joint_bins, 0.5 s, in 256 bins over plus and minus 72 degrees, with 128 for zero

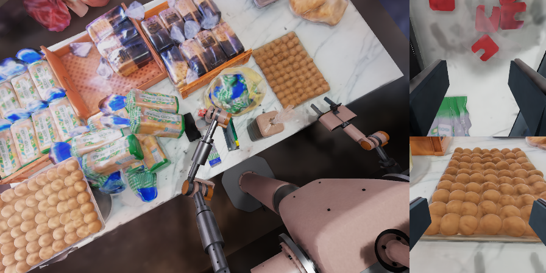R joints 60 -73 -80 -121 19 24 1, 362 -410 131, 92 1 -39, 1 -100 0, 78. L joints -130 -91 143 -72 -31 98 -46, 537 170 55, -1 -1 -100, -8 -100 2, 46. Camera 372 288 1048, 12 -7 -99, -46 -89 0

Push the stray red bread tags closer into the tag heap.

128 128 128 128 128 128 128 253 133 135 131 115 132 119 138 118
